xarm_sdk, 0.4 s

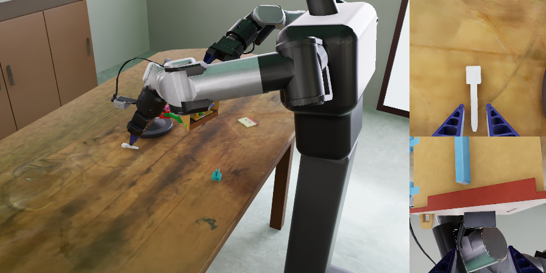R 373 -37 243, 24 83 -50, -97 23 -9, 47. L 556 157 27, 49 7 -87, 14 -99 0, 22. Camera -241 1130 788, 40 -76 -51, -88 -47 0
right.set_servo_cartesian([373.1, -37.4, 242.9, -169.9, 59.6, -94.5])
right.set_gripper_position(384)
left.set_servo_cartesian([556.2, 157.1, 27.3, -179.8, -30.0, 7.7])
left.set_gripper_position(180)

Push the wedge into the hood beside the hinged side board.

left.set_servo_cartesian([561.8, 158.1, 15.8, -179.8, -30.0, 7.8])
left.set_gripper_position(184)
